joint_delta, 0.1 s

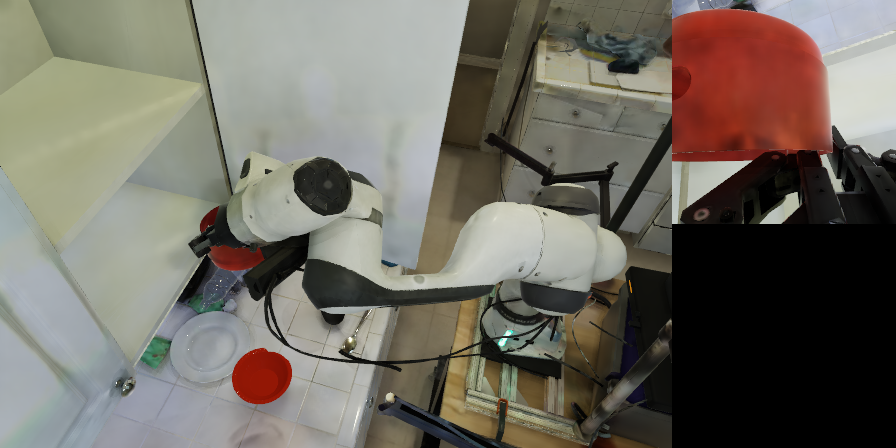R joints -78 -42 86 -74 17 114 50, 600 385 592, 68 -18 -71, 36 92 11, 9. Camera 229 827 1214, 21 -64 -74, -95 -31 0

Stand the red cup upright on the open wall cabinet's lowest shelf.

R402483556578501519474492
